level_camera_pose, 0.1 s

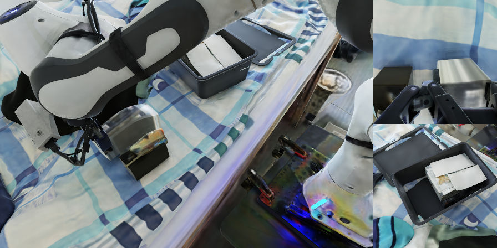R -235 491 352, 5 100 0, -68 3 73, 50. Camera 563, -3 76 64, 100 3 0
R441623338505600500432503573050

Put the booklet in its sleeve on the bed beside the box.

R437623337501600500433500574009
